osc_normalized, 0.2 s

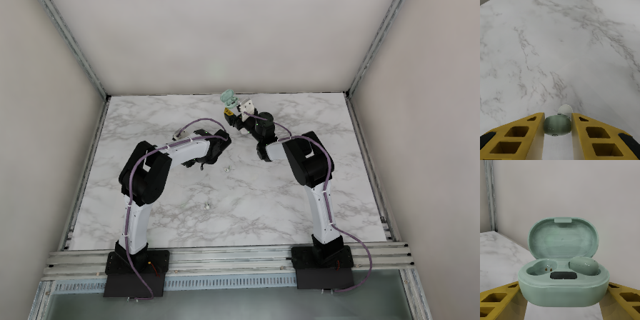R 542 -16 159, 79 61 5, 60 -79 14, 57. L 383 190 75, 44 69 -58, 79 -61 -12, 20. Camera -147 -17 938, 50 -2 -87, -3 -100 1

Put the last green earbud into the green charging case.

[0.000, 0.000, 0.000, 0.000, 0.000, 0.000, 0.65, -0.026, 0.024, 0.129, 0.007, 0.072, -0.027, 0.68]
